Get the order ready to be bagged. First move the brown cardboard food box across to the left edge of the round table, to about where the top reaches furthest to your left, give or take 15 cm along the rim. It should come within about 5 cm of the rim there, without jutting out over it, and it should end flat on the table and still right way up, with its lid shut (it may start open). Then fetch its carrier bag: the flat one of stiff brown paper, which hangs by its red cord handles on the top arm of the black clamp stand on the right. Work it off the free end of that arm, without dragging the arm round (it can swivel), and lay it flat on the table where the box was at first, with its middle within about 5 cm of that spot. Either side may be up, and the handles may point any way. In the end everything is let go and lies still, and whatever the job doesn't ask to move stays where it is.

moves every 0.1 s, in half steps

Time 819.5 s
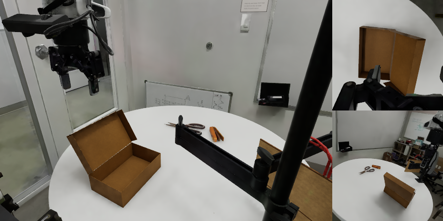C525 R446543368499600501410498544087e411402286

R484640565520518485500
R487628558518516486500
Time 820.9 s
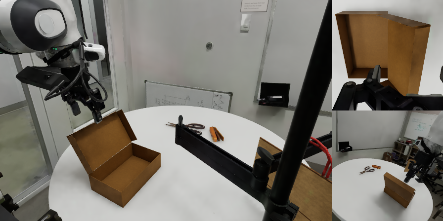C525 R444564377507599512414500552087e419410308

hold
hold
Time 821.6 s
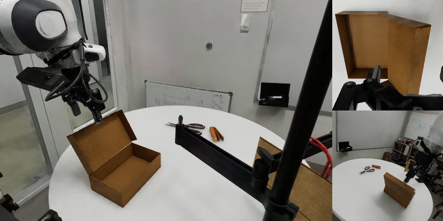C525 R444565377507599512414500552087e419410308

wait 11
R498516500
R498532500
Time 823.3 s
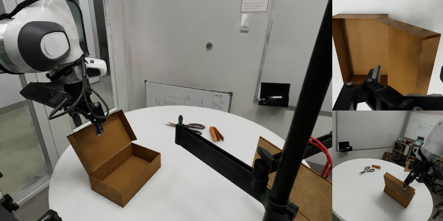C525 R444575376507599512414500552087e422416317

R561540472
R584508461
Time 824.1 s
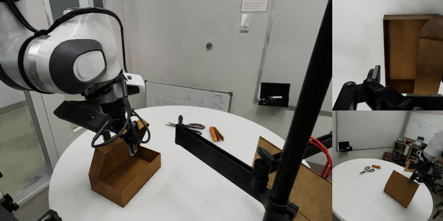C525 R470580362508599511415501553088e438421313

R558580468
R549600476
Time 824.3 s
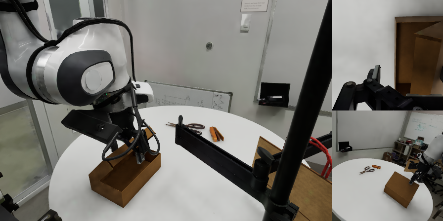C525 R475585359508599511415501553088e443424314

R535604488
R526602495
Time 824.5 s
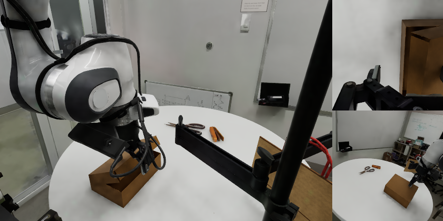C525 R477592357507599511415500553088e448430317

R516580502
R511558505
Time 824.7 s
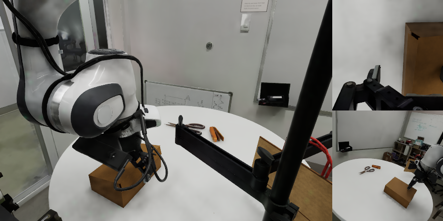C525 R477598357507599511415500553088e451435319

R509536505
R509522505
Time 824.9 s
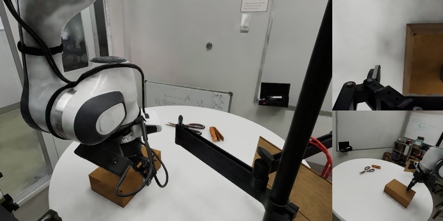C525 R478601357506599511415499553088e452438321

R508514503
R506512501
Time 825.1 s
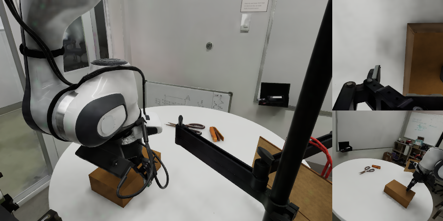C525 R478602357506599512415499553088e452439321

R506512501
R504512501
R504512501
R504512501
R504512501
R504512501
R504500499500502498500
R504486499500506500500
R504462498500518500500
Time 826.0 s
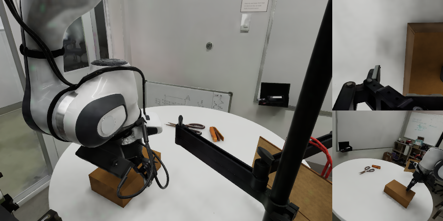C525 R478601357507599512415499553088e452439321

R501438494498530502500
R499430490499544504500
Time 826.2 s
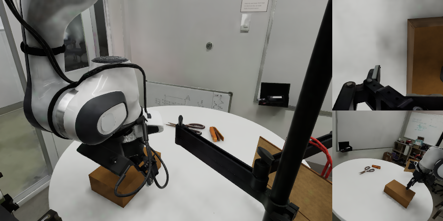C525 R480599358508599512420499559088e452437320

R488432485497556508500
R479448480498566512500
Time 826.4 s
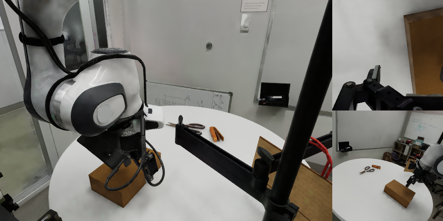C525 R480595358508599512429498570088e450434319

R475466477496574515500
R475480475496580515500
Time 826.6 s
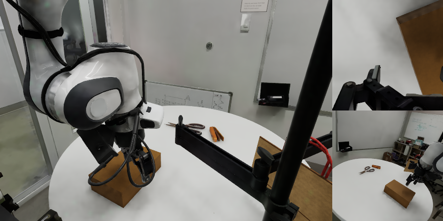C525 R480594357508599510443496582088e449432318

R475488477496582515500
R475492479496582515500
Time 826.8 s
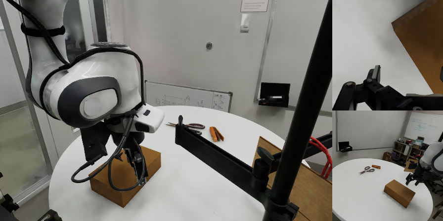C525 R480594356507599509461495592088e448432319

R475492481496582515500
R475492481498582514500
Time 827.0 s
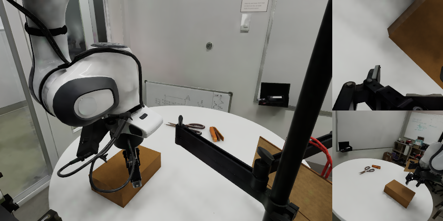C525 R479595354506600507481494598088e447432319

R476490483498582514500
R476492483498584516500
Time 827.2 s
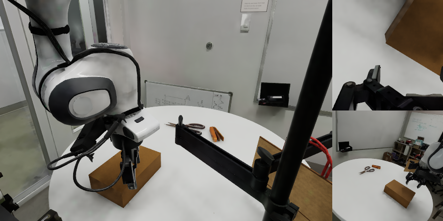C525 R478595353505600506502494600088e447432320

R476492485498584516500
R476492487498584516500
